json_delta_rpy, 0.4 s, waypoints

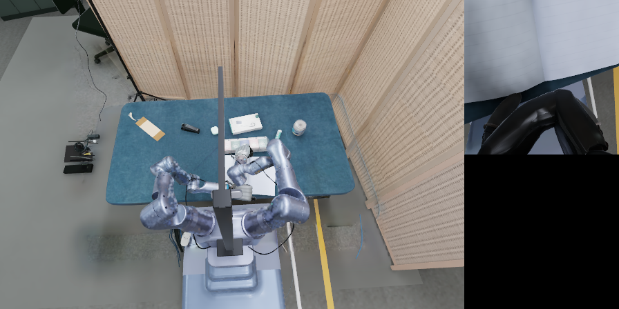R 378 -90 72, -23 -6 -97, 95 21 -23, 79, tips -31 84 125, -41 153 131, -40 74 83, -54 74 72, -70 70 65. L 200 -90 17, -5 -14 -99, -28 -95 15, 47, tips 19 91 120, 37 136 135, 38 78 89, 45 79 65, 59 73 55. Camera -198 -23 1271, 46 1 -89, -1 -100 -1

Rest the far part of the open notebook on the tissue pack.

{"right": {"position": {"x": -4.6, "y": 0.8, "z": 2.8}, "rotation": {"roll": 0.0, "pitch": 1.1, "yaw": 0.2}, "grip": 0.78, "thumb": {"thumb_x": 0.2, "thumb_y": 0.8, "thumb_z": -0.5}, "index": {"index_x": 0.1, "index_y": 1.0, "index_z": -0.2}}, "left": {"position": {"x": 0.0, "y": -0.2, "z": 0.2}, "rotation": {"roll": 0.4, "pitch": -0.2, "yaw": 0.1}, "grip": 0.45, "thumb": {"thumb_x": 0.1, "thumb_y": -0.3, "thumb_z": 0.3}, "index": {"index_x": 0.0, "index_y": 0.3, "index_z": 0.0}}}
